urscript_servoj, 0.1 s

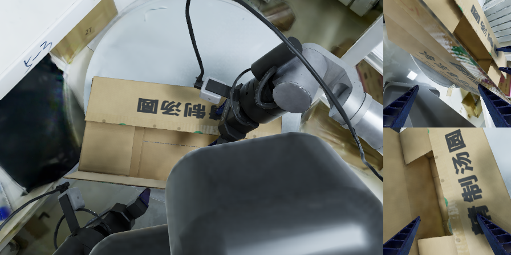R joints -27 -39 34 -109 -68 76 -101, 274 -48 214, -5 59 -81, 82 -45 -37, 101. L joints 49 43 -18 -146 24 37 42, 152 153 229, 53 -39 -75, 26 -77 58, 103. Camera 96 31 1196, 19 -4 -98, -18 -98 0
servoj([-0.4677, -0.6887, 0.5920, -1.9058, -1.1796, 1.3254, -1.7684]) # right
rq_move(6) # right
servoj([0.8518, 0.7431, -0.3085, -2.5506, 0.4189, 0.6424, 0.7309]) # left
rq_move(0) # left

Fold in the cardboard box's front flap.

servoj([-0.4798, -0.6860, 0.5884, -1.8911, -1.1901, 1.3295, -1.7752]) # right
rq_move(4) # right
servoj([0.7814, 0.6869, -0.3109, -2.5960, 0.4028, 0.8004, 0.6812]) # left
